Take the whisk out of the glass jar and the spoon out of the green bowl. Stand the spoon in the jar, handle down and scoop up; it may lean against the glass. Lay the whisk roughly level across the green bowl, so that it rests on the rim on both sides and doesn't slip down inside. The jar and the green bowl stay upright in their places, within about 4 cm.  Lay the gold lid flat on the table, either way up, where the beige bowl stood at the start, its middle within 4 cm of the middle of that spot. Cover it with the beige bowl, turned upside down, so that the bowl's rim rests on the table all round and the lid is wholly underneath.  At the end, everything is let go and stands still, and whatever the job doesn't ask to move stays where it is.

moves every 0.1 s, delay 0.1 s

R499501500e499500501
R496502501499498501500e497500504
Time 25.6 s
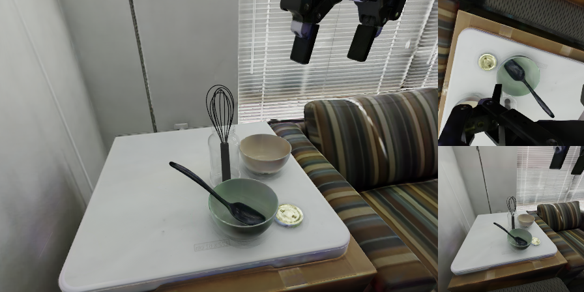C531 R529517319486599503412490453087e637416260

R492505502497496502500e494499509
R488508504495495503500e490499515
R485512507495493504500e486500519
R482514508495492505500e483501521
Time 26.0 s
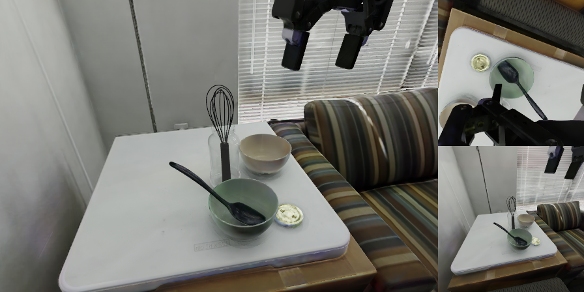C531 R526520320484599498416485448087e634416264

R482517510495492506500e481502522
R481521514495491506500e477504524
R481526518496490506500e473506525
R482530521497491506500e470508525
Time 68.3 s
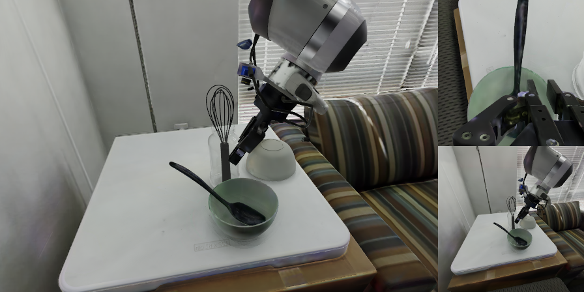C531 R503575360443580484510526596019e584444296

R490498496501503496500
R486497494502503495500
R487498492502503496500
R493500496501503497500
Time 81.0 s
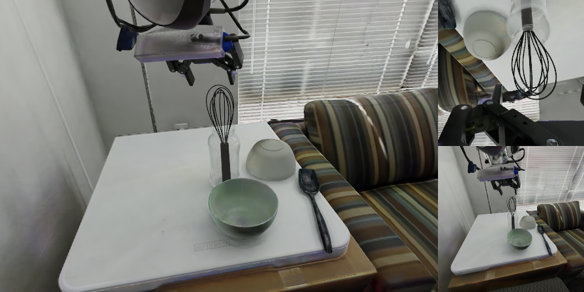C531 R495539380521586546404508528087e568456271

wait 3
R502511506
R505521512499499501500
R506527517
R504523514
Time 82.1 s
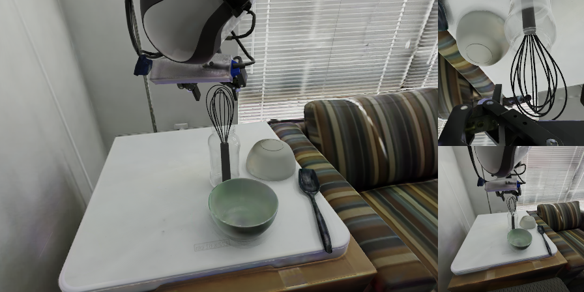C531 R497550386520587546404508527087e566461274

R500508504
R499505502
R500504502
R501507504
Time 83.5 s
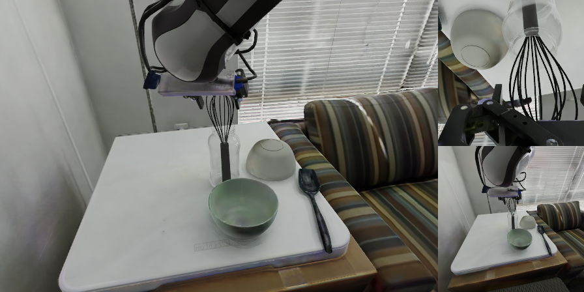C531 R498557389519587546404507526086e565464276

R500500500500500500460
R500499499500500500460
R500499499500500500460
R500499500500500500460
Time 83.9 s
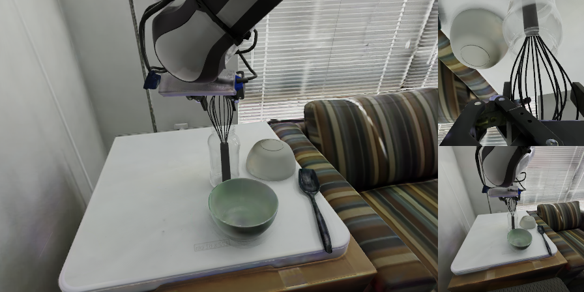C531 R498557389519587546404507526070e565464276

R500493501500500500460
R500487502
R500469505
R500456507
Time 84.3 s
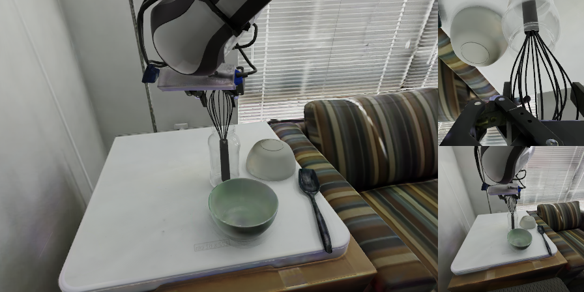C531 R498553390519587546404507526070e565463277

R499447508
R499448508
R499451509
R499451510
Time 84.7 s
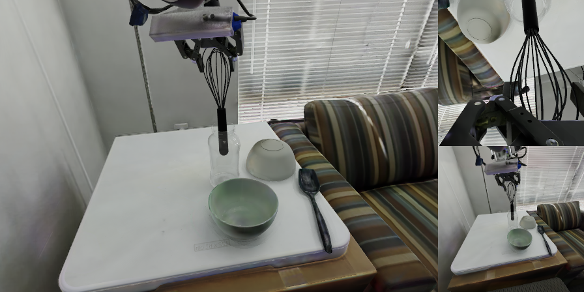C531 R497532393519587546404507526070e569457278

R499449510
R499448509
R500470506
R500492502
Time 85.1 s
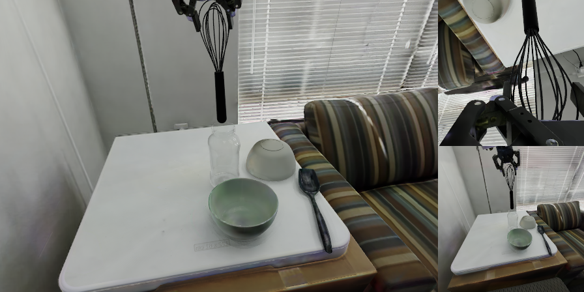C531 R497511396518587546404507526070e571454282

R500506501
R499503501
R501498501
R501498501
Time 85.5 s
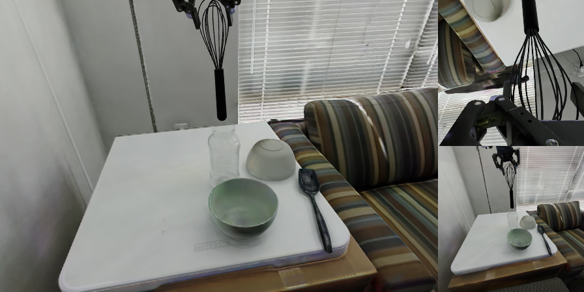C531 R496512397519587546404507526070e571454282

hold
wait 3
R514496498497500505490
R528492496494501510490
R535489494492500511490
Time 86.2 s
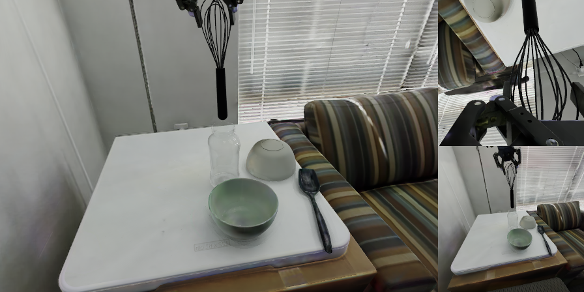C531 R500511397516588544404504527070e573451281

R533491492492500511490
R529497491493500512490
R525499493494500510490
R525503491493500512490
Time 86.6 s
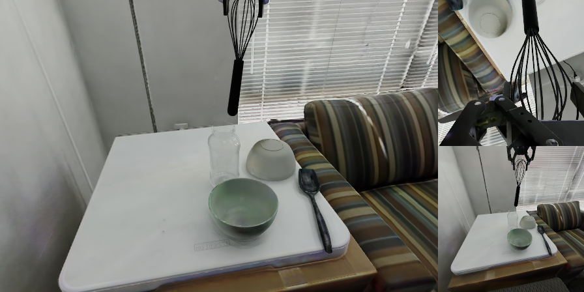C531 R513507394502594534404491528070e586436278

R523507488491501514490
R523520485490500516490
R520523486490500516490
R509529486492501515490
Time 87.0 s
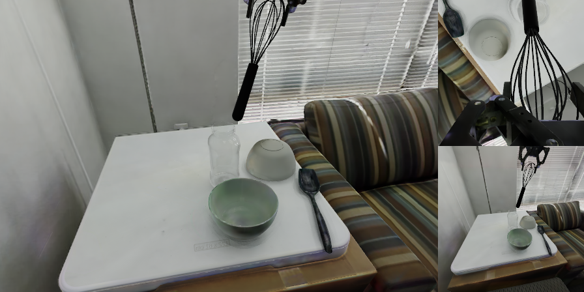C531 R523512389483596521408477532070e600426278

R503533486493501514490
R500527489495500511490
R500526490494500510490
R499527489493500511490
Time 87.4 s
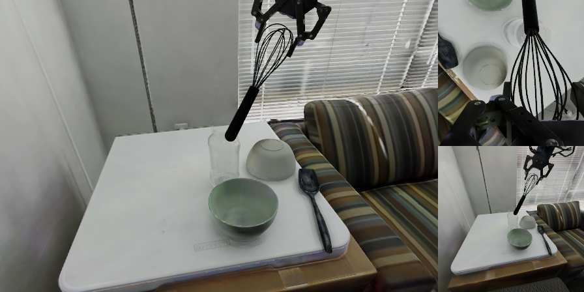C531 R526524383467594512414465536070e606424281

R500529489494500511490
R501530491495501511490
R498529489494501512490
R499529491494501511490
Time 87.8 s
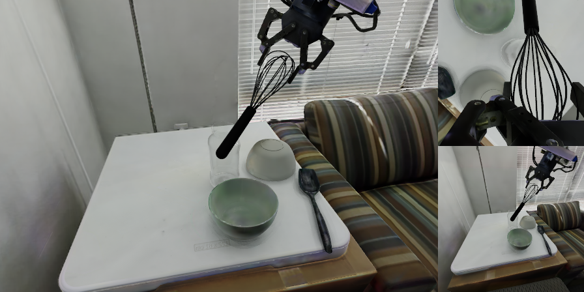C531 R526536378453588503420456541070e604425283

R500529491494501511490
R498529489493501512490
R500529490494500511490
R501529492494500511490
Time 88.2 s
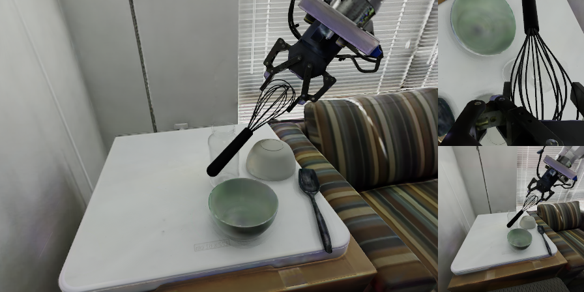C531 R526549373440580495428449547070e600428288

R498528490494501512490
R499529490495501511490
R500530490495501511490
R498528490494501512490
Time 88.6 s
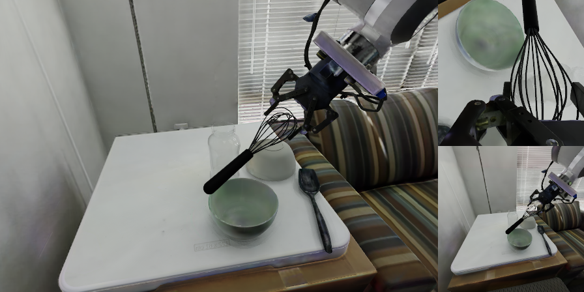C531 R527562368429570489436443552070e594434294

R501529491494501511490
R501528494495501509490
R497521496497501507490
R497517497498501505490
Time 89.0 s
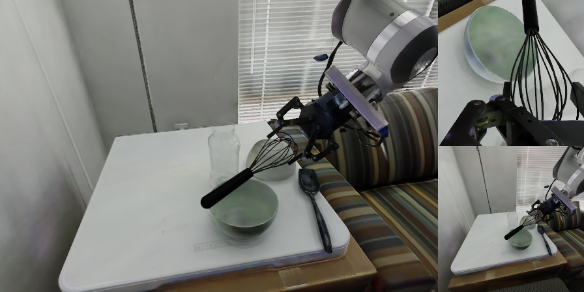C531 R527574363420558484445440558070e589441301

R499514498499501504490
R499507501
R499506502
R498506502500500501490
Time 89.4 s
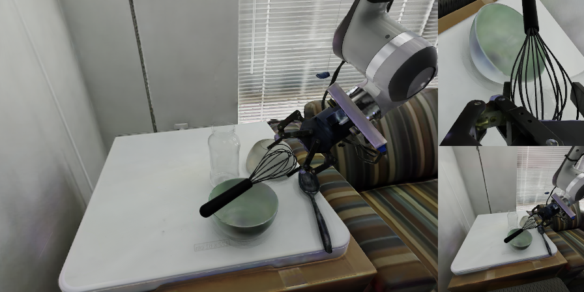C531 R527579362418555483447439559070e587446304

R499508501
R499508502
R499506503500501502490
R498506502
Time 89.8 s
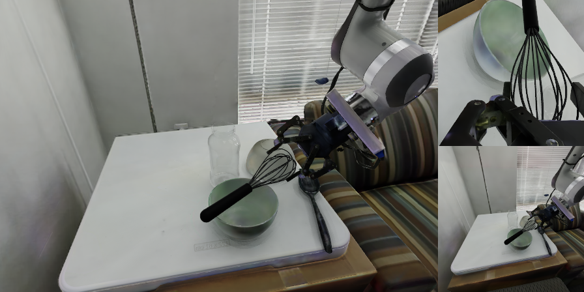C531 R527582362418554483448439560070e585448305

R499506502
R499503502
R499499502
R499499502
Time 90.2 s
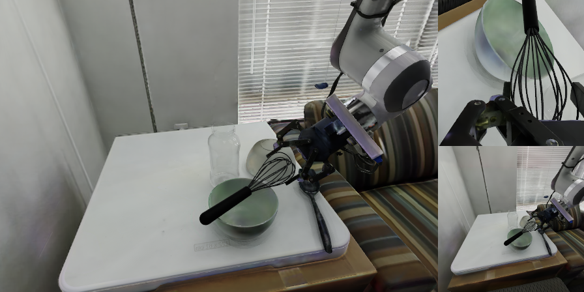C531 R527584362417554483448439560070e585450306

R499499502
R499499502
R499499502
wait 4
R500500500500500500518
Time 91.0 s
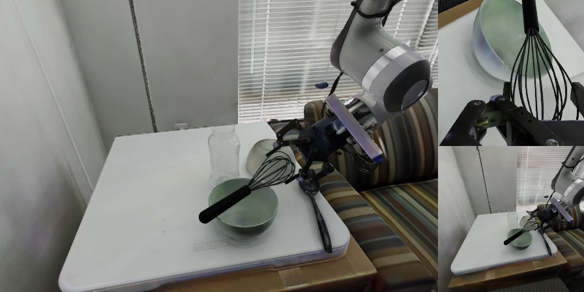C531 R527584362417553483449438560070e585450307

R500500500500500500518
R500500500500500500518
R501500500500500500512
R518485499500499499500
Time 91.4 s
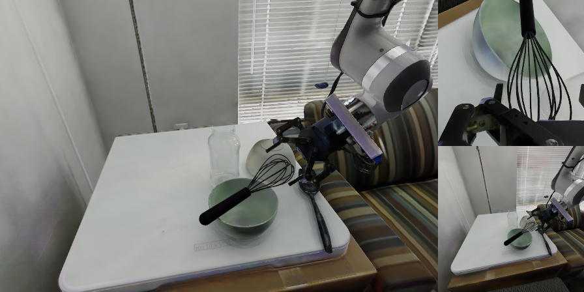C531 R527584362417553483449438560086e586449306

R535471497500498497500
R539470504500493492500
R529482510500490487500
R516502515500488483500
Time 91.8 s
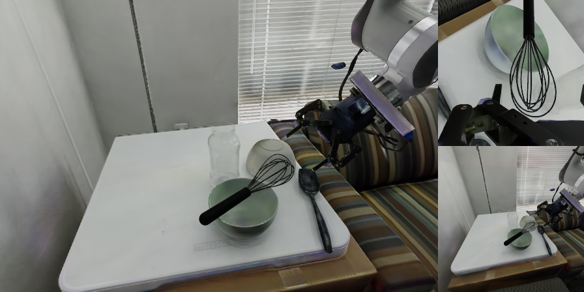C531 R539574363422559479441442556087e592441304

R512507514501488484500
R513510514501488484500
R513510515500489485500
R511513512500489485500
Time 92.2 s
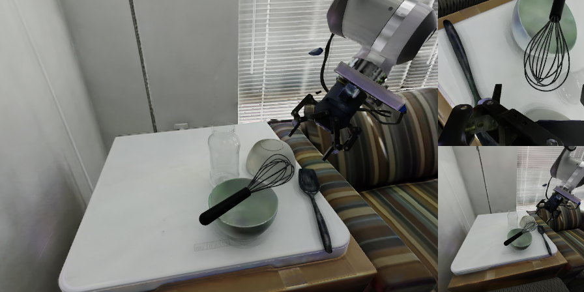C531 R545577369442575468421456543087e588444305

R511514512501488485500
R511515512501488484500
R510514512501489484500
R510514511501490485500
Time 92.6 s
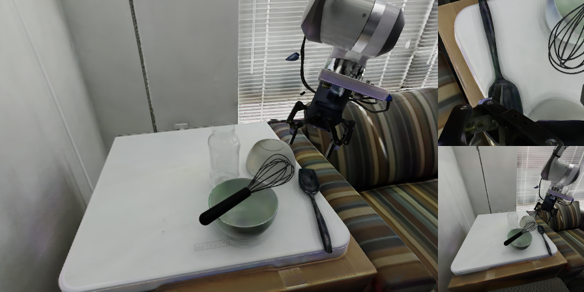C531 R549583374465585462407474528087e583452306

R508512510500492488500
R507509508500493490500
R505504506500496495500
R503503504500497496500
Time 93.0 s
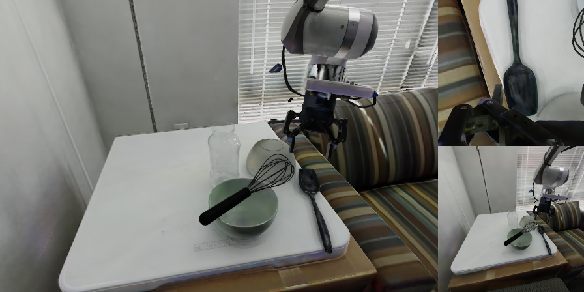C531 R552588378483590459402489516087e578460308

R504504504500497495500
R504506505501496494500
R503506504501496494500
R504505504501497494500
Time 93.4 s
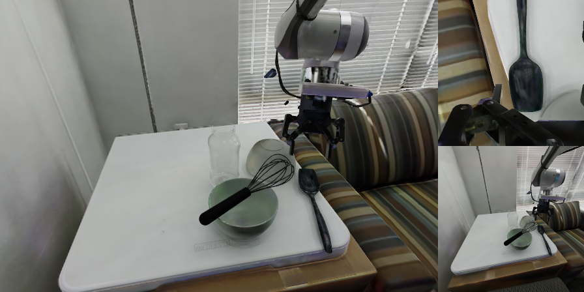C531 R553590379490591459401494511087e577463308

R504504505500497494500
R503503503500498497500
R502500502
R501498501
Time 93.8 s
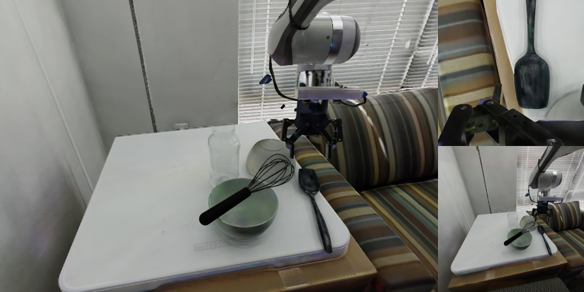C531 R554592380497591459400500508087e575466309

hold
hold
hold
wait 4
R500513494500500499484
